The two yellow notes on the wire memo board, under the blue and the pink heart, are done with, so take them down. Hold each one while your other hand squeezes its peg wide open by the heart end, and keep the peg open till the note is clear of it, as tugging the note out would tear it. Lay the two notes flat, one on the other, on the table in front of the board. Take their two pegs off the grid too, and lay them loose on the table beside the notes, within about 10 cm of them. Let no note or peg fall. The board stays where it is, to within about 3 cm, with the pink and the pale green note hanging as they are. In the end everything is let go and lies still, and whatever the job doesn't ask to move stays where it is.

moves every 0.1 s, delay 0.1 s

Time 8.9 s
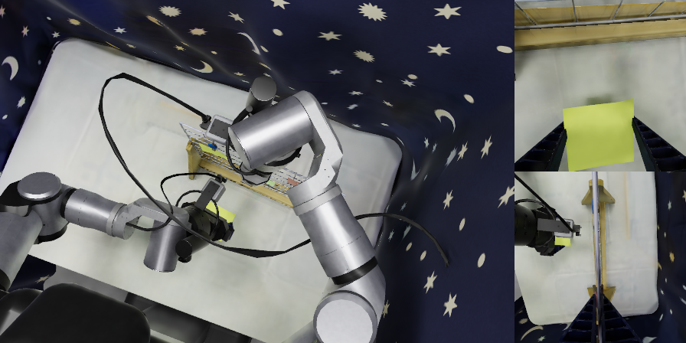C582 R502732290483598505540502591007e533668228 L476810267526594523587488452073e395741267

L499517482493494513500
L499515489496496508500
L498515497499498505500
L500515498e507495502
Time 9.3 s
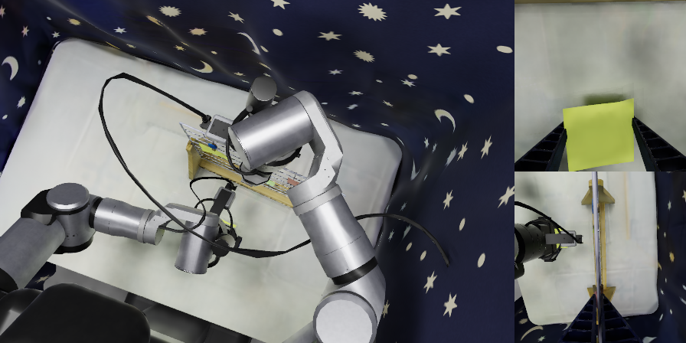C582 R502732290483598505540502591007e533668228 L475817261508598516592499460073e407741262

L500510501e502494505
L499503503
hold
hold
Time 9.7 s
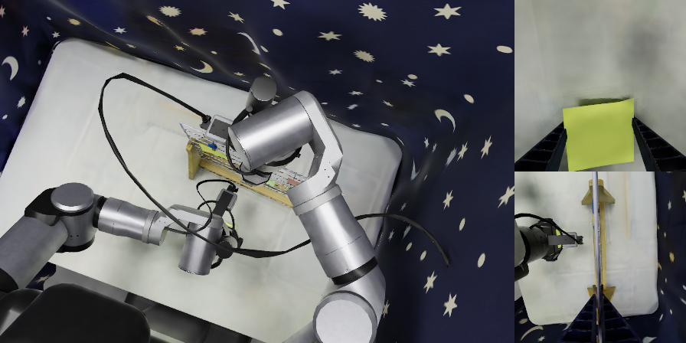C582 R502732290483598505540502591007e533668228 L475820260507599516592500460073e409740262

hold
L500500501500500500516
L500500500500500500516
L500500500500500500510
hold
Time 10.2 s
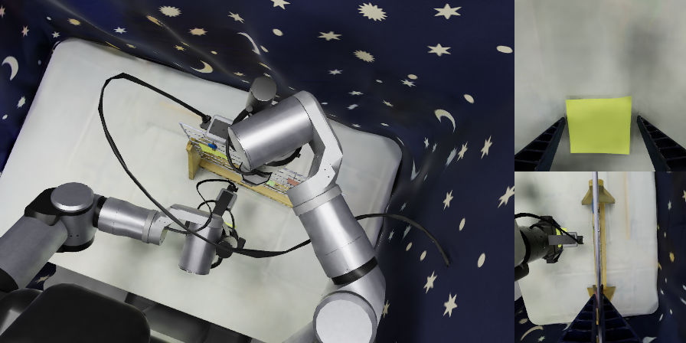C582 R502732290483598505540502591007e533668228 L475820260507599516592500460088e409740263

hold
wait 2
L500489499
L499479498
L503476505503501496460
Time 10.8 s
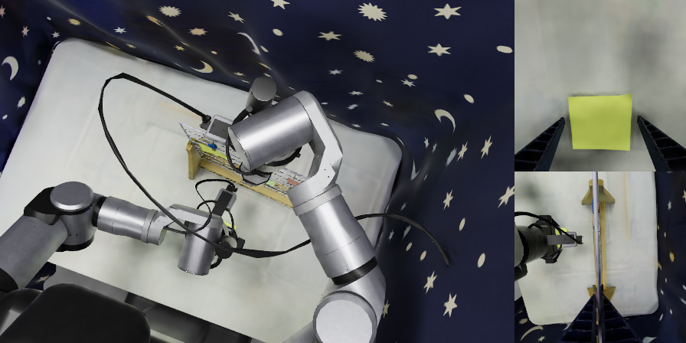C582 R502732290483598505540502591007e533668228 L475817260506599516592501460088e408739264

L504479511505501494460
L506476522511503490460e485486519
L509472529516505486467e479485521
L509467530521507483479
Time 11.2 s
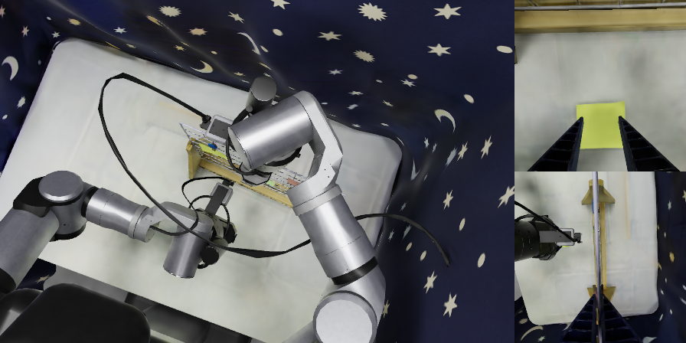C582 R502732290483598505540502591007e533668228 L477808267518595527590495458037e404736269

L509463526523507480492
L509460517524507481500
L507461510525506482500
L509457506526505483500
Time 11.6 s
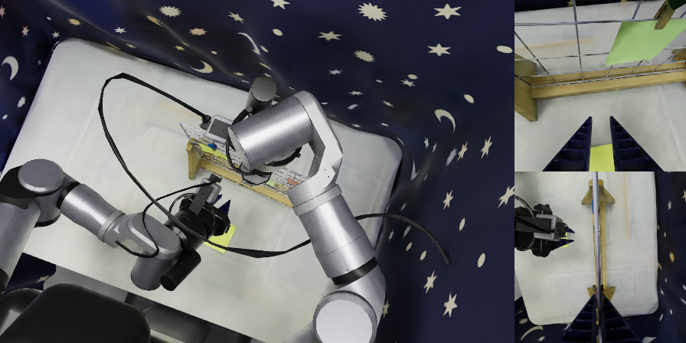C582 R502732290483598505540502591007e533668228 L481791279545570555584487447023e395734273

L508456504526503484500e496512491
L513450502527502484500e503515488
L513449500526500486500
L517446502524499487500
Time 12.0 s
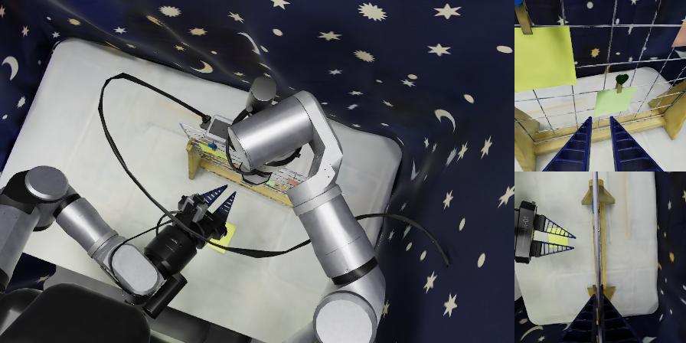C582 R502732290483598505540502591007e533668228 L486770282561530574579490439023e394737271

L520445504523498488500e515509488
L521446507521497490500e513511486
L520450509518496492500
L517459510513497494500
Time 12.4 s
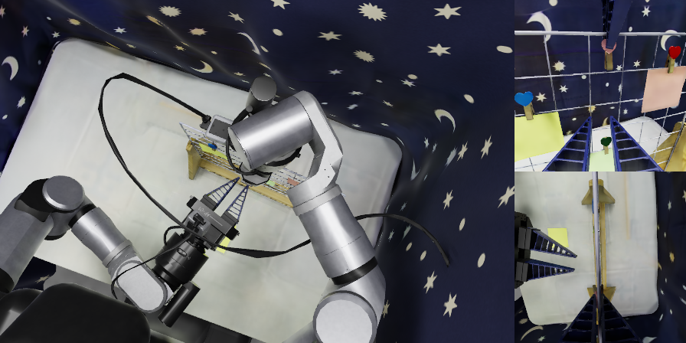C582 R502732290483598505540502591007e533668228 L493750283561498579579497439023e400740267

L514469509509498496500e508504493
L511483511505498498500e500508492
L509495513
L508497514
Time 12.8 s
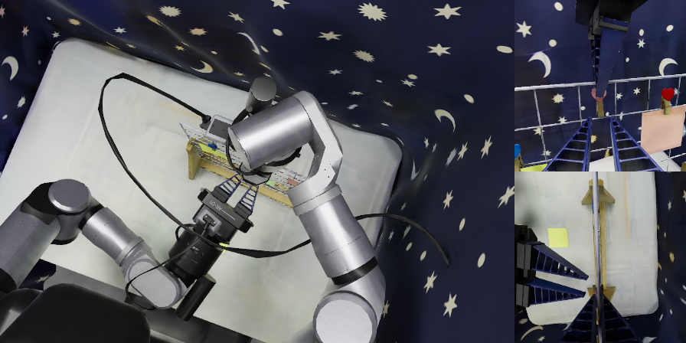C582 R502732290483598505540502591007e533668228 L500736288558483579581501441023e404740265

L508496512
L505498507500500499477
L502499503500500499478e498503498
L500499500500500500490
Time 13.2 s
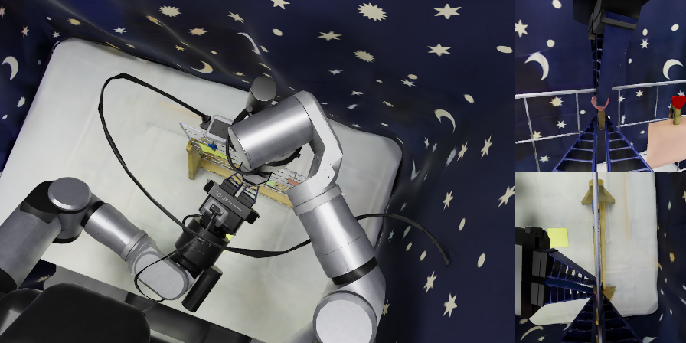C582 R502732290483598505540502591007e533668228 L503736291558483580581500441009e405739266

L500499500499500500493
L500499500499500500493
L500499500500500500493
hold
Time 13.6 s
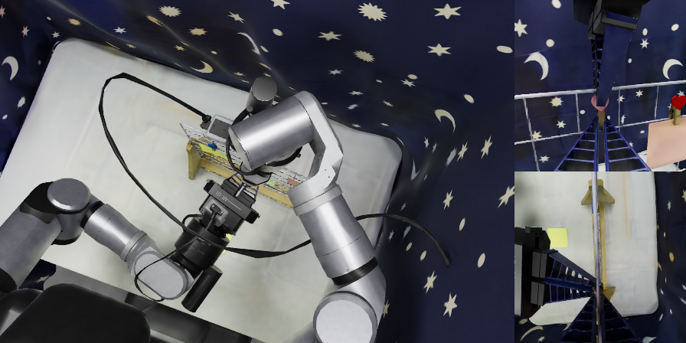C582 R502732290483598505540502591007e533668228 L503736291558483580581500441008e405740265

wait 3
R500500500500500500526
R500500500500500500526
R500500500500500500518 L500500500500500500495
hold
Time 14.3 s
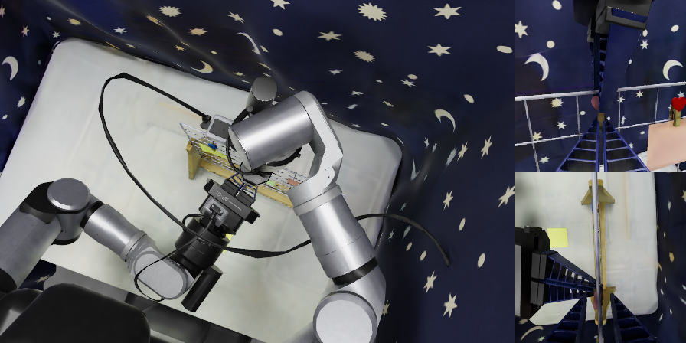C582 R502732290483598505540502591030e533667228 L503735291558483580581500441006e405740265

hold
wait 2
R502489499
R505478498
R501475500
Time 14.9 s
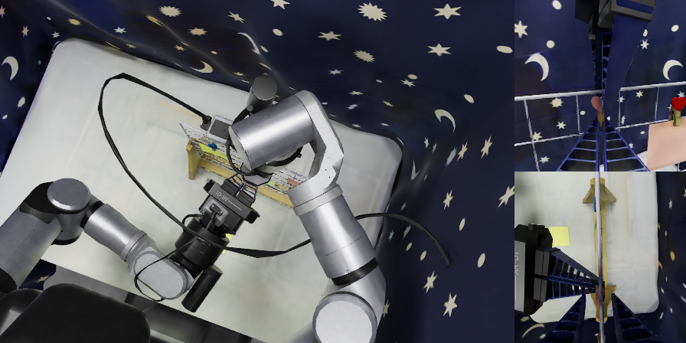C582 R502730289484599504540503592031e532667228 L503735291558483580581500441006e405740265

R496478500
R479488499 L496499492
R464496498 L493497483
R451500497 L491503483498501500496
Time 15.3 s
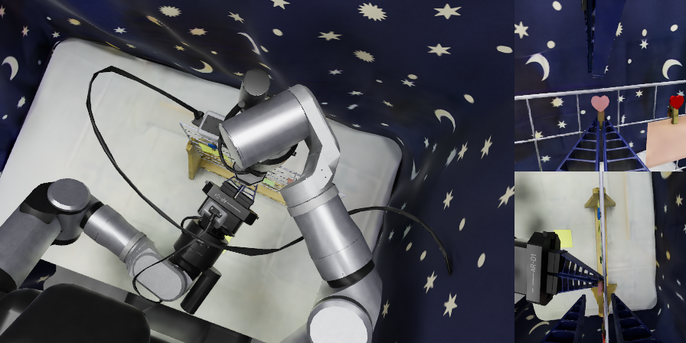C582 R497723289484599505541502591031e529664228 L502735290558483580581501441006e404740265

R446500497 L490509487496501501496e488514491
R457499498 L483526493491502503496e476517491
R472499498e489504510 L479540495486503504496
R487499500e496506506 L474549496483503507496
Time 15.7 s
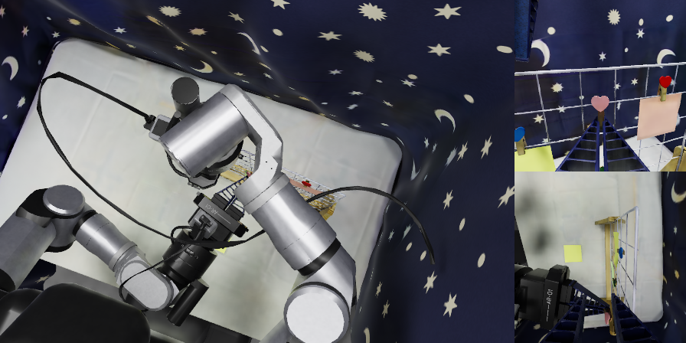C582 R479723288484599505541502591031e523662233 L497742285561492579579498439006e398745262

R495500500 L474553494482504508496
L473553495480503509496
L472553494479502510496e466507493
L472549494478500511496e470506491
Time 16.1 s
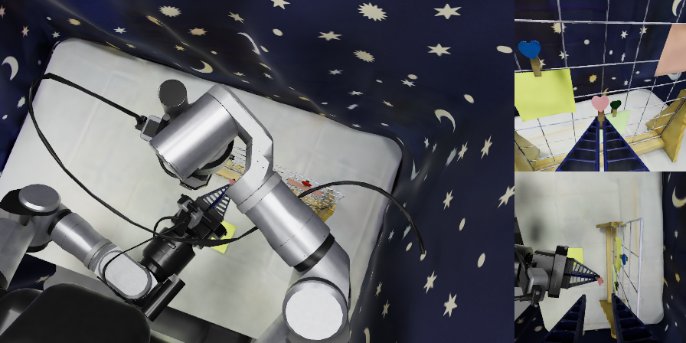C582 R477723287483598505540502592031e522663234 L486765283563522574577492437006e385747262

L471551494476499513496
L472546492475498514496
L472545490475496516496
L473541486476495517496e502504495
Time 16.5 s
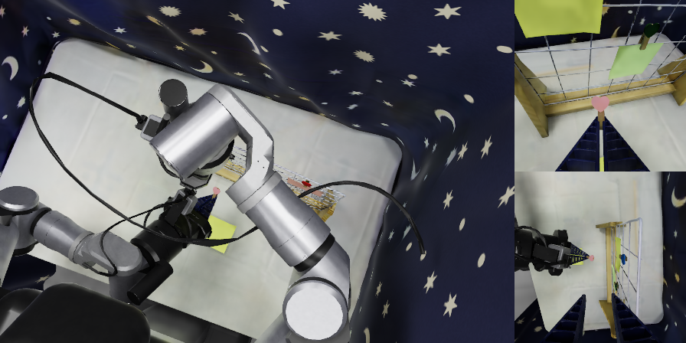C582 R477723288483598505540502592031e522663234 L474787278554560559580486442006e377748261

L473540484476494518496e508506494
L474538477476493519496
L474535475478493520496
L478530473481494517496
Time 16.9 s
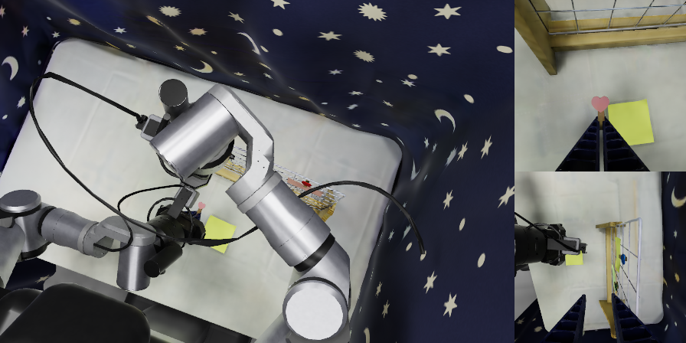C582 R477723288483598505540502591031e522663234 L462805268529589535587491452006e381749259

L479526474484494515496
L485521480489495511496
L491518488493497507496e508496505
L496517495497498503496e503493510
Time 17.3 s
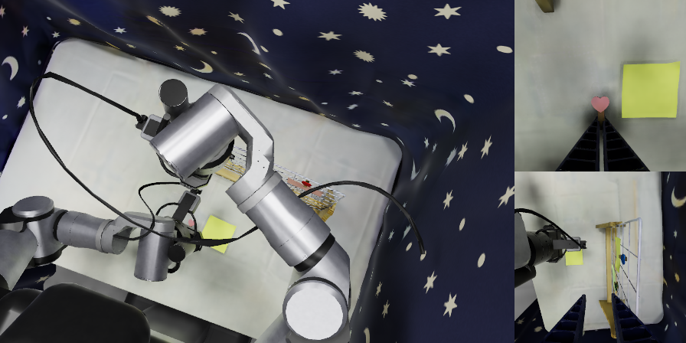C582 R477723288483598505540502591031e522663234 L455815258509598517591499459006e386751256

L498516502
L498509501
L498503501
hold
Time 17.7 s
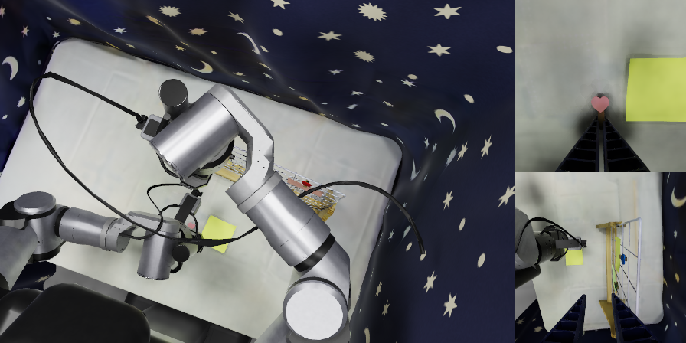C582 R477723288483598505540502591031e522663234 L455819258507598516592500460006e387750258

hold
L499500501500500501518
L499500501500500501518
L500500501500500500514
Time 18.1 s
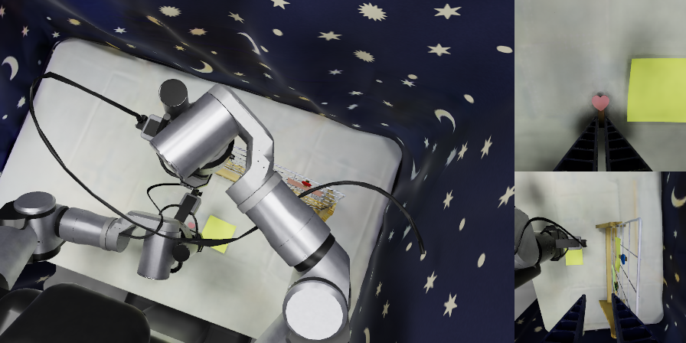C582 R477723288483598505540502591031e522663234 L454820258507598516592500460015e387750258

hold
hold
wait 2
L500489499
L500478498
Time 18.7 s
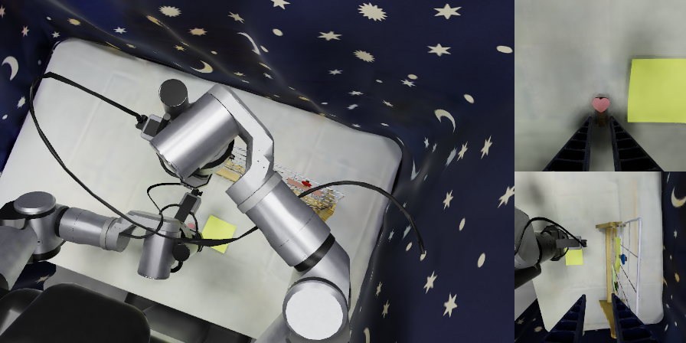C582 R477723288483598505540502591031e522663234 L454819258507599516592500460023e387749259

L502476505504500497540
L502480512507501494540e491487517
L503479523514503489540e481484519
L507475531520505485532
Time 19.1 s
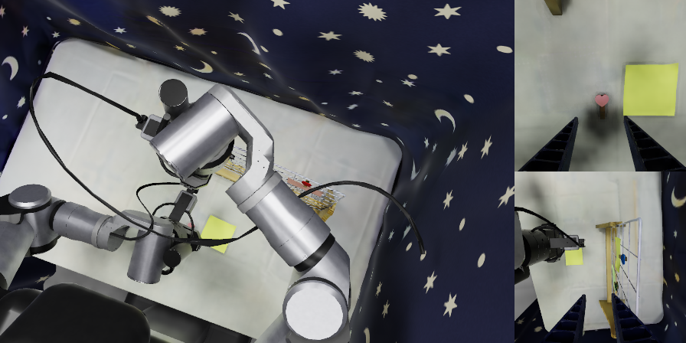C582 R477723288483598505540502591031e522663234 L455810262513596524592497460062e385747262

L509470532524505483520
L511465535527504482508
L513464532528503483500
L514463530529502484500
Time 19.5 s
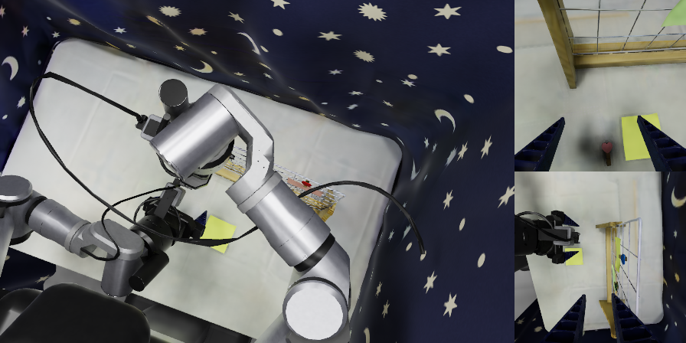C582 R477723288483598505540502591031e522663234 L460796278538574556588491453088e375743266

L515462525529501485500
L514462522529500486500e500513486
L516462517530498487500e507518481
L515463513530497488500
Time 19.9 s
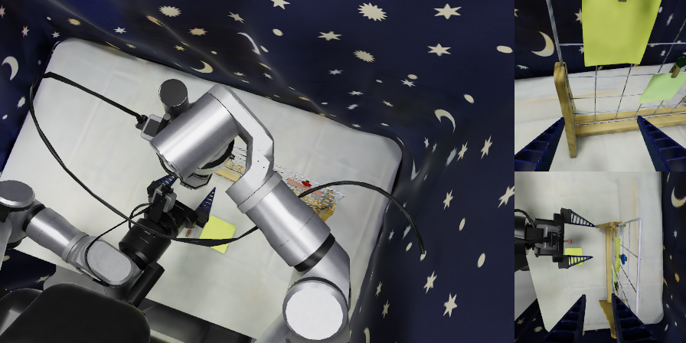C582 R477723288483598505540502591031e522663234 L467777290551531580586493449088e375745263

L515465508528496490500
L513467505526496491500
L510477501518497494500e513512484
L506486501512498497500e506511484
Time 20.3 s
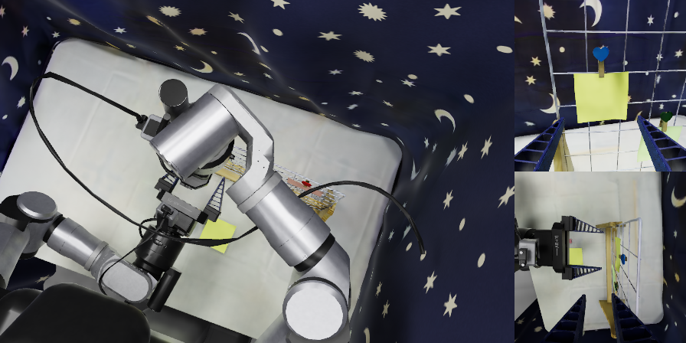C582 R477723288483598505540502591031e522663234 L472763293549493587587498451088e382750259

L502496501505498498500
hold
hold
hold
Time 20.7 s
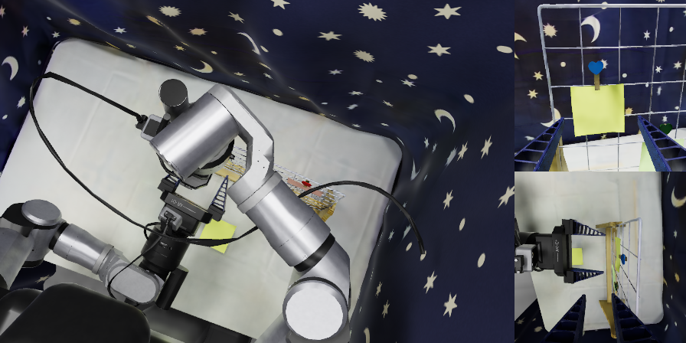C582 R477723288483598505540502591031e522664234 L474759293546482587588501453088e384752255

hold
R504500511 L501500503
R508500522 L502499507
R511503528 L504498510499500499500
R511505528 L505498511
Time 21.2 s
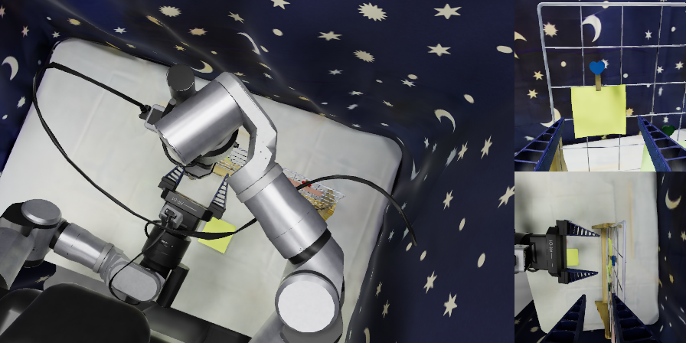C582 R479723293483598506540502592031e519665236 L475759294546483587588500453088e384752255

R505518518 L504498511e498500499
R498529508 L504498510e498501499
R495537502 L503499508
R493539501 L503500507
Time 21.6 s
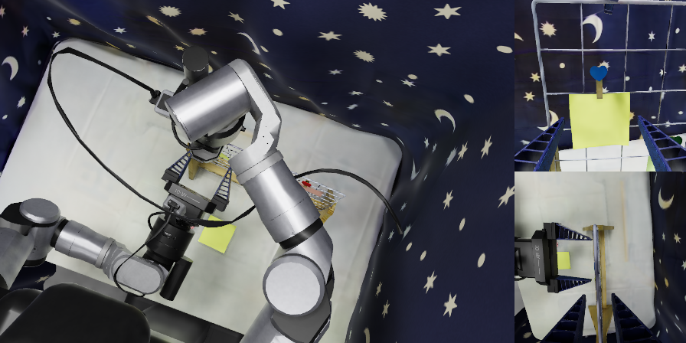C582 R481729300483598506541502591031e516668240 L476758298546483587588499453088e384752255

R494535500 L504498507
R495531500 L505498508
R497523500 L504498507
R497518499 L504499506
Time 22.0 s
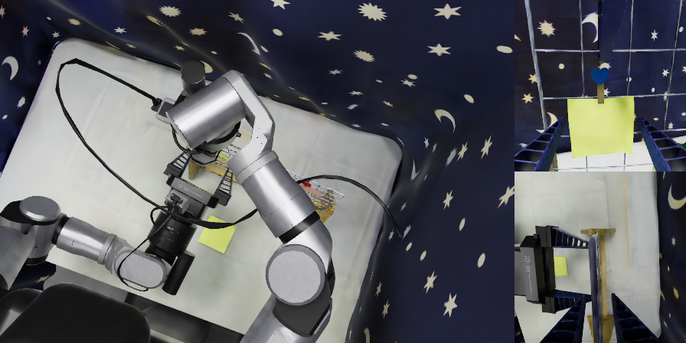C582 R478744301483598506541502591031e517674242 L477758301546483587588499453088e385751256

R498509500 L503499503
R499504499 L502499501
hold
hold
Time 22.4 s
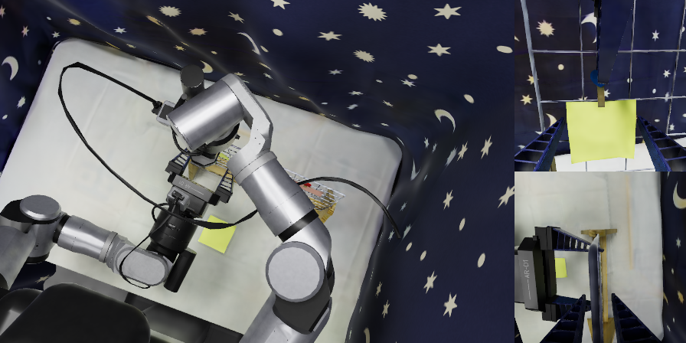C582 R477747301483598505541502591031e517676242 L478758302546483587589499453088e385751257

hold
L502499499
L502499499500501499483
L501500500500501499483
L500500500500500500490
hold
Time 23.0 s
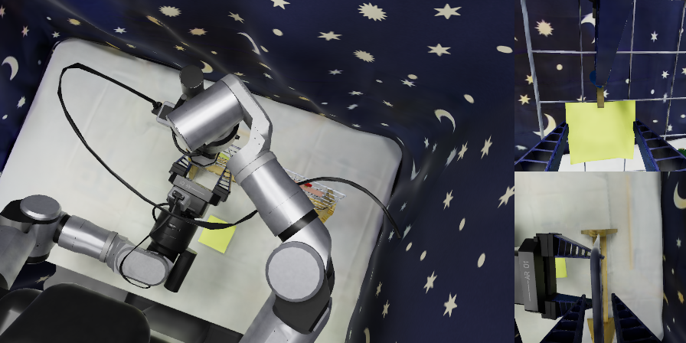C582 R477747301483598505540502591031e517676242 L479758302546483587588498453073e385751257

hold
hold
R500500500500500500469
R500500500500500500469
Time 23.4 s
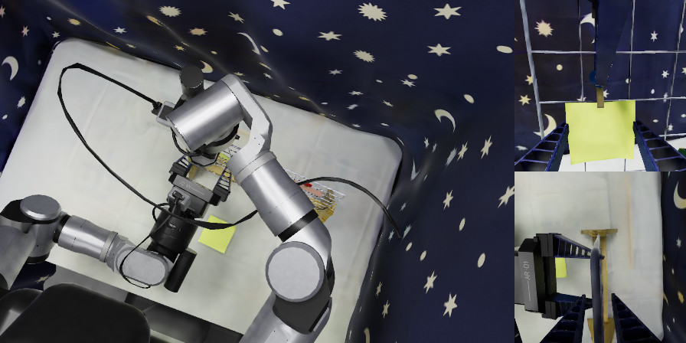C582 R477747301483598505540502591025e517676242 L479758302546483587588499453073e385751257

R500500500500500500482
R500500500500500500494
R500500500500500500494
R500500500500500500494
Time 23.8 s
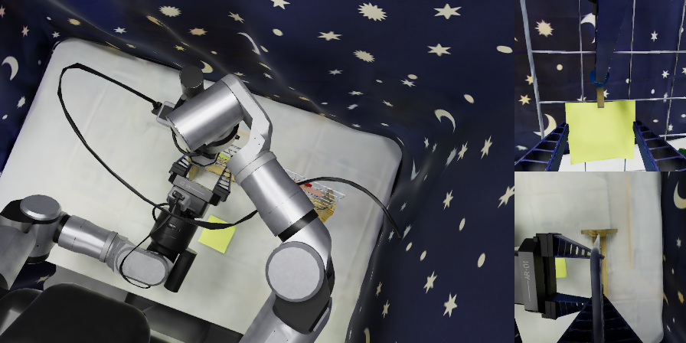C582 R477747301483598505540502591007e517676242 L479758302546483587588498453073e385751257

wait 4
L500503500
L500506500
L500509500
L500511500
L496508490
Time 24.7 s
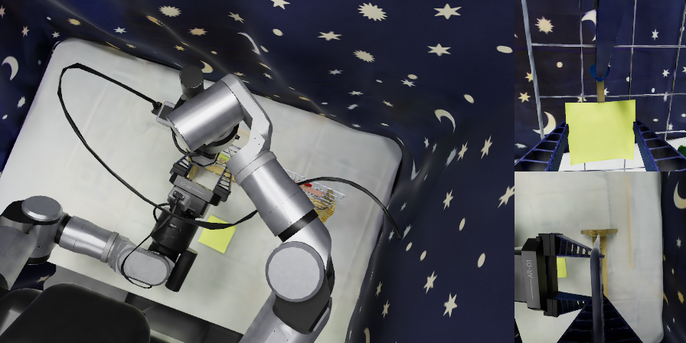C582 R477747301483598505540502591007e517676242 L479760302546483587588498453073e386751256

L491505481
L490508480497502501500
L489513484494503502500
L486524486487506504500
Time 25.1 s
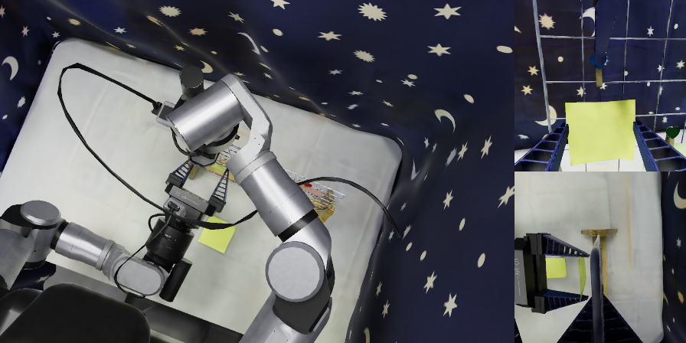C582 R477747301483598505540502591007e517676242 L476762297547484587588497452073e384753254

L485533486481510505500
R500498500 L485537486476510507500
R500496500 L487538486474510509500
R500494500 L492534488473509510500
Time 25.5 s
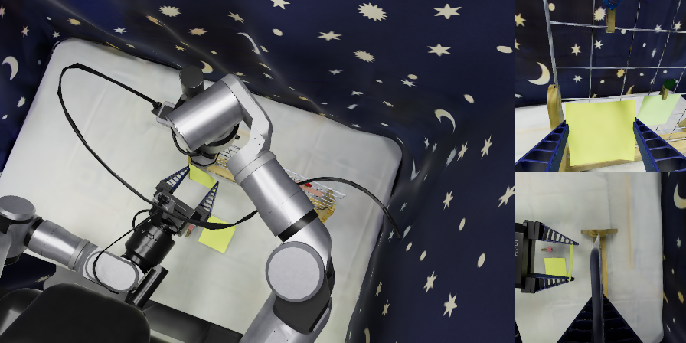C582 R478747301484598505540502591007e517676242 L470777291558516580582489443073e371749257

R500493501 L495533489472507511500e484485512
R499493501 L501528488473505512500e498488513
R499493500 L502529488474504514500
R498495500 L507526487475501516500
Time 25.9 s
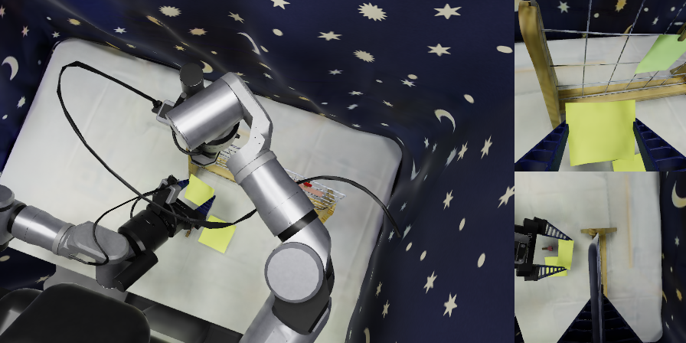C582 R478746301484599505541502591007e517675242 L467794284557558558579480443073e367744262

R499497500 L510526484475499518500
R499498500 L514525477477497520500
R499498500 L513526474479495523500e563505497
R499498500 L513523469483494521500e563505488
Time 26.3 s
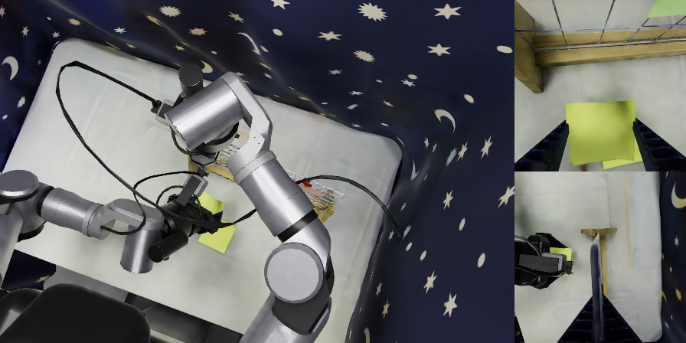C582 R478745301484599505541502591007e517675242 L471806273534588531586484451073e384741268

R499498500 L510520468487493520500
R499498500 L507518476492495515500
L505516486495496509500
L499517495498498505500e514493501
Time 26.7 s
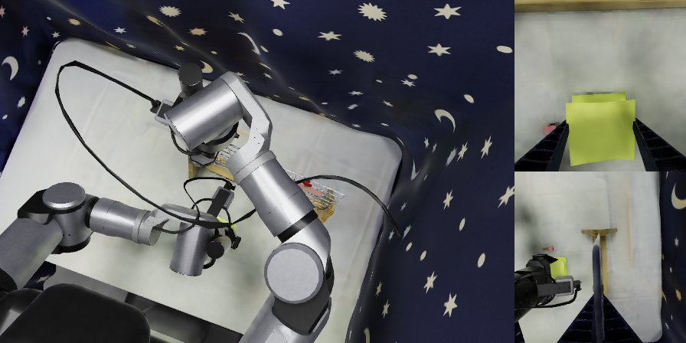C582 R477745301484598505540502591007e517675242 L475814261510598517591498459073e406742262

L500516499e506492505
L498510505
L498504503
L499501502
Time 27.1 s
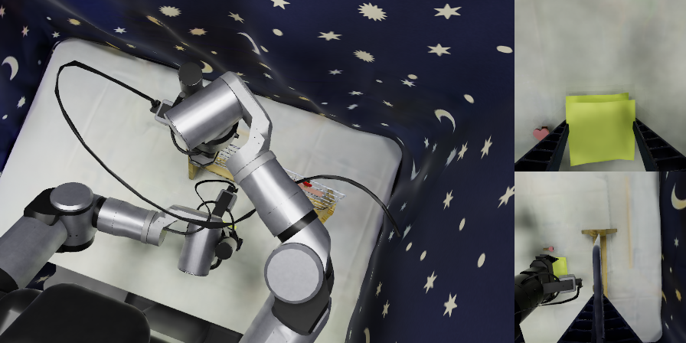C582 R477745301483598505540502591007e517675242 L475818260507599516592500460073e409740262

L499501502
L499501502
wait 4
L500500500500500500516
L500500500500500500516
L500500500500500500510
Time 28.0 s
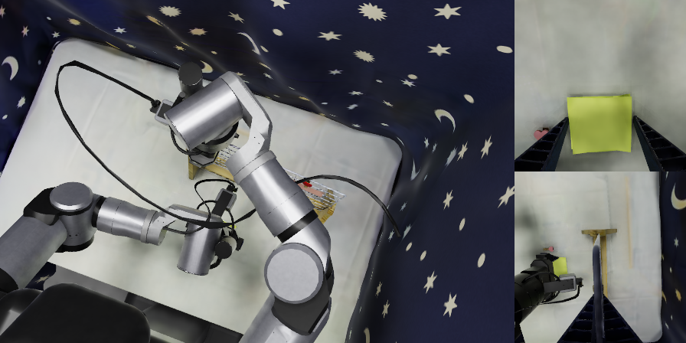C582 R477745301483598505540502591007e517675242 L475819260507598516592500460083e409740263

hold
hold
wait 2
L500490499
L500481498
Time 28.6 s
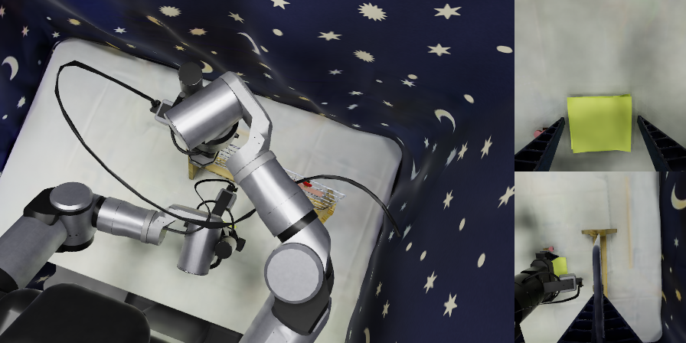C582 R477745301483598505540502591007e517675242 L475818260507599516592500460088e408740263

L500477504502501497460
L498480510504502495460e488487517
L494479521509503490460e474486523
L493476529514506486467
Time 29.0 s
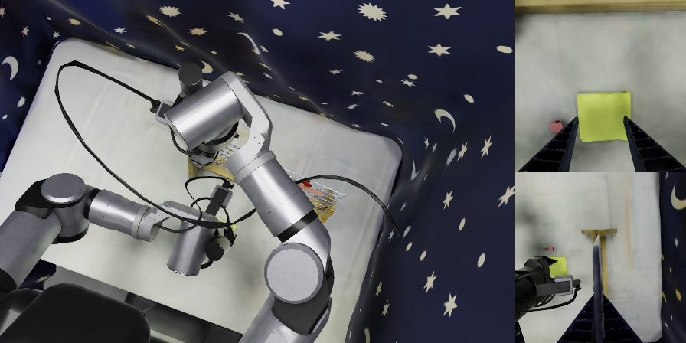C582 R477745301483598505540502591007e517675242 L474811262510598518592498460056e406737267

L490471531518506483479
L489467529521506481492
L490466522522505482500
L491467517522504484500
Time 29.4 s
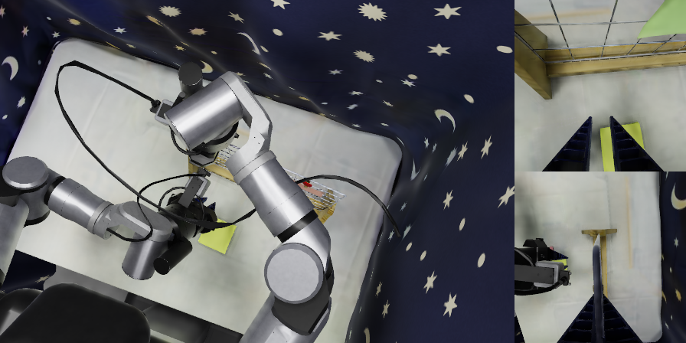C582 R477745301483598505540502591007e517675242 L471797279537581545586488450023e387734274

L494465514524502485500e474510491
L494463514525500485500e480515487
L497462510525498486500
L498460512527496487500
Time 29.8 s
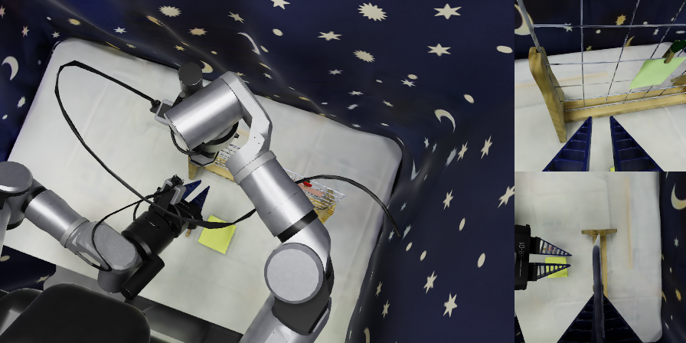C582 R477745301483598505540502591007e517675242 L469780287554548570582488444023e377737272

L505458511527496488500
L507457512527494489500e510521482
L511457512525493491500e513522480
L511463513522492492500
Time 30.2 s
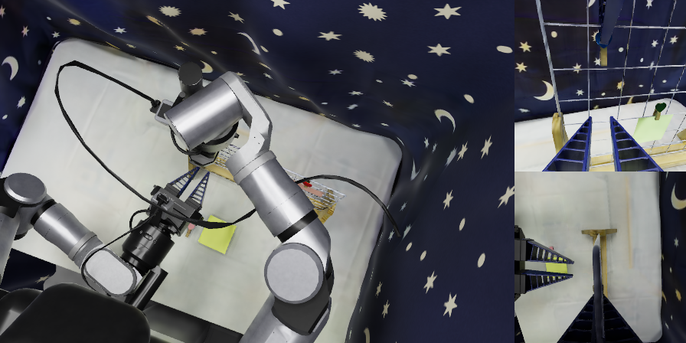C582 R477745301483598505540502591007e517675242 L472761292554506584584496446023e380742267

L510470514517494494500
L509479512511496497500e508509490
L508486513505497498500e501509489
L506496514
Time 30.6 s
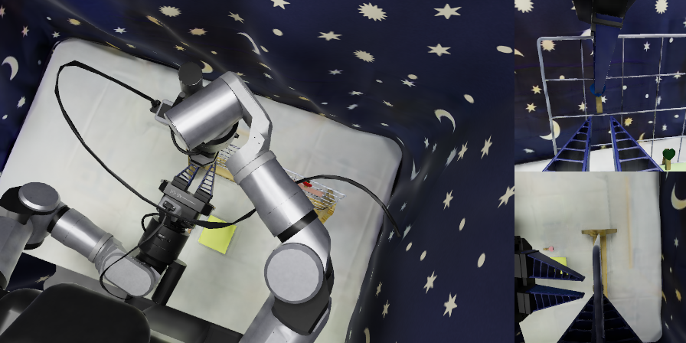C582 R477745301483598505540502591007e517675242 L476750297548483586588501452023e385746263

L506497514
L507496513
L504496508500500499478e499502498
L501498502500500499478e498503496
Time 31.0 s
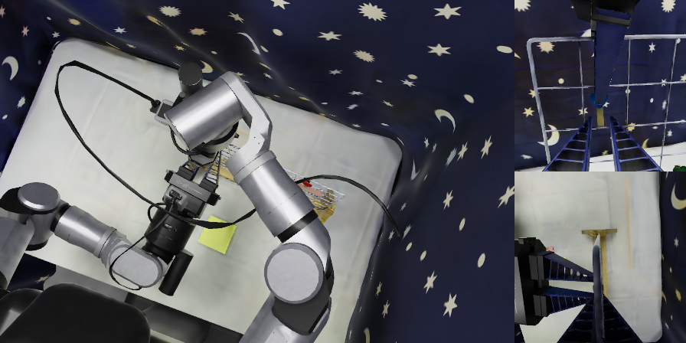C582 R477745301483598505540502591007e517675242 L479748302547483587588501453017e386746263

L499501500500500500490
L500501499500500500495
L500501499500500500495
L500501499500500500495
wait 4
R500500501500500500526
R500500501500500500526
